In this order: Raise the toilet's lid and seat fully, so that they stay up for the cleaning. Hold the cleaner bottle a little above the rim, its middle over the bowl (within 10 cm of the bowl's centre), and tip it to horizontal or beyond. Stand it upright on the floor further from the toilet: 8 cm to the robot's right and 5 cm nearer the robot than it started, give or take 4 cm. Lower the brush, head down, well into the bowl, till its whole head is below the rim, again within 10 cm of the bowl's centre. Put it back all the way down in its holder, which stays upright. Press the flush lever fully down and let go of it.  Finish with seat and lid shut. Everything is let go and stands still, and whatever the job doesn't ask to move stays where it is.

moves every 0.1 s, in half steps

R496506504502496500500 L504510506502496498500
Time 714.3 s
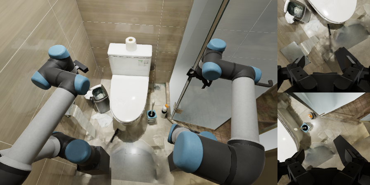C557 R593686386499600499579500438085 L417685372499600500581501441085

R492514506502490498500 L507520510502494494500
R488520507504486498500 L511530515502492492500
R483528509504482498500 L513540519503490490500
R481530509504482498500 L515544519503488490500
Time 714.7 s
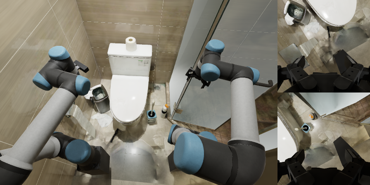C557 R592688387500600501582500442085 L418687374502600502582500443085

R481532509504480498500 L515548521503488490500
R481532509504482498500 L513546519503488490500
R481532509504480498500 L513546519503488490500
R481534509504480498500 L513548519503486490500
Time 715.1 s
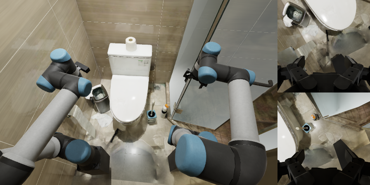C557 R590691389501600503586501449085 L420692377506600504585497447085

R479534509504480496500 L513548519503486490500
R479536509504480496500 L513550519503486490500
R479536509504480496500 L513550519503486488500
R479536509504480496500 L513550519503486488500
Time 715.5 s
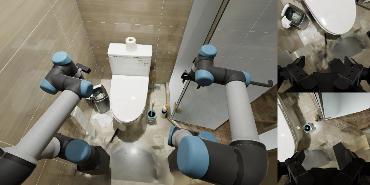C557 R588694390502600505590501456085 L422697380510599507587495452085

R481532509502482498500 L513544515503488490500
R481532509502480498500 L513544515503488490500
R481534509502480498500 L513544515503488490500
R479536509504478496500 L513546517503488490500
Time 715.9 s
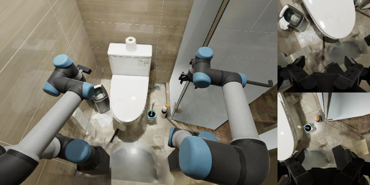C557 R585698392502600507593501463085 L424701382514599509589491456085

R479536509504478496500 L513548517503488490500
R477538509504478496500 L513550517503488488500
R477538509504478496500 L511550517503488488500
R477538509504478496500 L511550517503486488500
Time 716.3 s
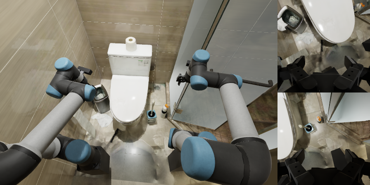C557 R583701393503599510596500472085 L425706385518598512591488460085

R475540509504476496500 L511550517503486488500
R475540509506476496500 L513550517503486488500
R475542509506476496500 L513550517503486488500
R475542509506474496500 L513550515503486488500
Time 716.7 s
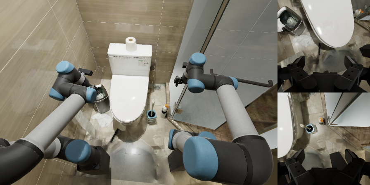C557 R580706394503599513598500481085 L427711387522596515592484465085

R480536507504478496500 L509544513503488490500
R478536507504478496500 L509544511503488490500
R476538507504478496500 L509544513503488490500
R474540506504476496500 L511546513503488488500
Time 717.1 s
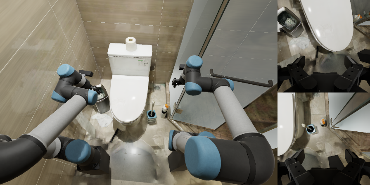C557 R577709396503599516599499490085 L429716389526595518593481469085

R473542508506474496500 L511548515503486488500
R474542506506474496500 L511548513503486488500
R474544506506474496500 L511548513503486488500
R472544506506474496500 L511546513503488488500
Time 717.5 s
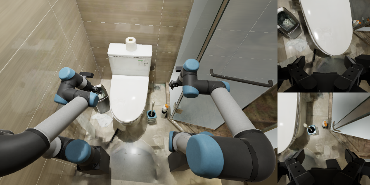C557 R574714397503598519600497500085 L430720392529593521594476474085

R470544506506472496500 L511546511503488488500
R470544506506472496500 L511546511503488488500
R470542506506474496500 L509544511503488488500
R470542506506474496500 L509544511501488488500
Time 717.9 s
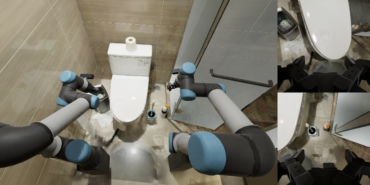C557 R571718398502597523599495511085 L432725394533591524594472478085

R470544506506472496500 L509544509501486488500
R468544506506472496500 L509544509501486488500
R468544504506472496500 L509544509501486488500
R470542504504474496500 L507540508503488490500
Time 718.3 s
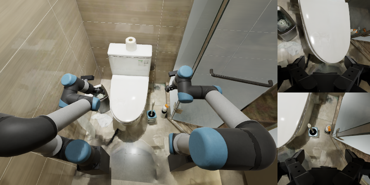C557 R568723400501597526597493522085 L433729395536589527593468483085

R470542502506474496500 L508540506503488490500
R470542502506472496500 L508540506503488488500
R468542502506472496500 L508540506503488488500
R468542502506472496500 L508540506501488488500
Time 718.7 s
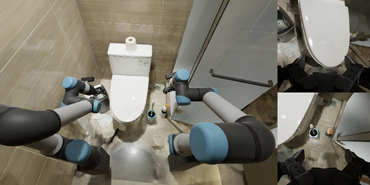C557 R564727401500596529594490532085 L434733397539587531592464487085

R470540502506474496500 L506536504501490490500
R468540500506474496500 L506536504501490490495
R468540500506472496500 L506536504501488490495
R468542500506472494500 L506536504501488488495
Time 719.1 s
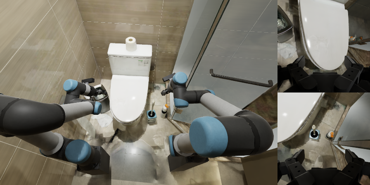C557 R561731401498595532590488542085 L435737398541585534591460490083

R466542500506470494500 L508538504501488488490
R470538500506474496500 L506534502501490490500
R470538498506474496500 L506534502501490490500
R470540498506474496500 L506534502501490490500
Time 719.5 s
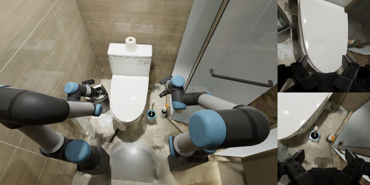C557 R557736402497594534584484551085 L436741400543582536589456494075

R468540498506472496500 L506534502501488488500
R466542498506470494500 L506534502501488488500
R470538496506474496500 L504530500501490490500
R470538496506474496500 L504530500501490490500
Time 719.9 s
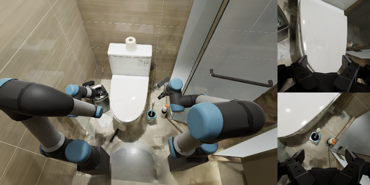C557 R554740402494593537578481560085 L437744401546580539587452497075

R470538496506474496500 L504532500501490490500
R468540496506472496500 L504532500501488488500
R466540496506470494500 L504534500501488488500
R470536494506474496500 L504530498501490490500
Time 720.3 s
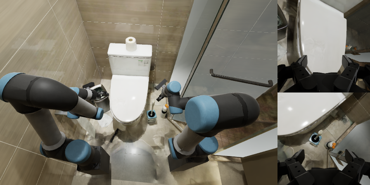C557 R550744403492592539571478567085 L438747401547577542585448500075

R470536494506474494500 L504530498501490490500
R468536494506474496500 L504530498501490490500
R468538494508472494500 L504530500503490488500
R466540494508470494500 L504532500503488488500
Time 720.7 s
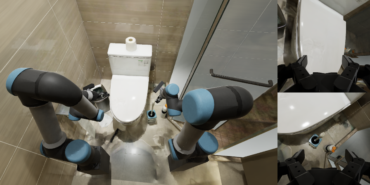C557 R547748403489590541562474574085 L439750402549575545583444503075

R470534492506476496500 L504526500501490490500
R470536492506474496500 L504528498501490490496
R470536492506474496500 L504528498501490490500
R468538492506472496500 L504530496501490488500
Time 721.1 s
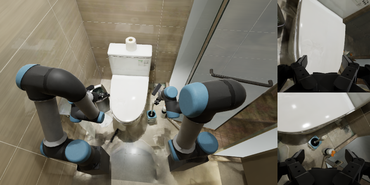C557 R543752403486589543554470579085 L439753403550572548580440506073

R466540492508470494500 L504532496501490488490
R473534490506476496500 L504526496501492490500
R471534490506474494500 L502528496501490490500
R471534490508474494500 L502528496501490490500
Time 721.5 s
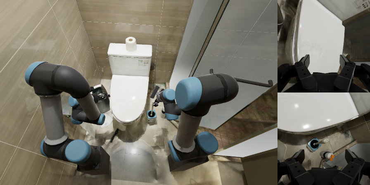C557 R540755402484588545544466583085 L440756403551569551577437508065

R469536490508472494500 L502530496501490488500
R467540490508470494500 L504530498501490488500
R473534490506476496500 L504526498501492490500
R473534490506476496500 L504526498501490488500
